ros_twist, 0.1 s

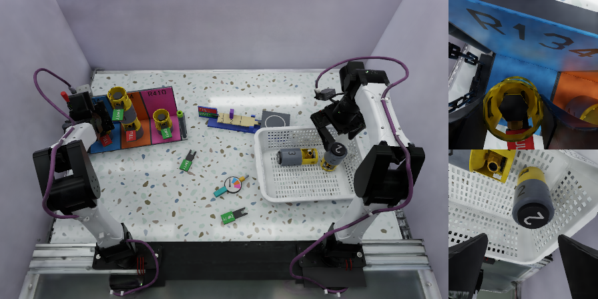R 313 -338 165, 6 3 -100, 44 -90 0, 84. L 426 453 79, 65 31 -69, 43 -91 -1, 56. Camera -165 19 967, 49 -1 -87, -1 -100 0

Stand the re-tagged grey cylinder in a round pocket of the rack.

right_twist: {linear: {x: -0.004, y: -0.008, z: -0.007}, angular: {x: 0.00, y: 0.04, z: 0.01}}
right_gripper: {position: 0.085}
left_twist: {linear: {x: 0.000, y: 0.000, z: 0.000}, angular: {x: 0.00, y: 0.00, z: 0.00}}
left_gripper: {position: 0.042}
